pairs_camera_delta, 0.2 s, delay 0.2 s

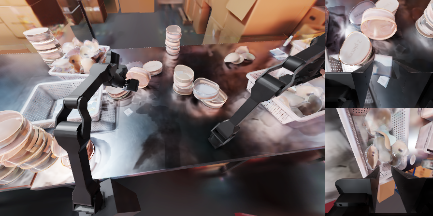R 683 -124 645, 47 42 78, 87 -39 -31, 27. L -207 -127 747, 12 7 99, 97 22 -14, 41. Camera 667, 0 -61 -79

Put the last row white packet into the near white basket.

R: position x=+0 y=+0 z=+0 rotation rx=+0.0 ry=+0.0 rz=+0.0 grip=-1 | L: position x=-116 y=+3 z=-29 rotation rx=+3.9 ry=-8.8 rz=-11.2 grip=-5
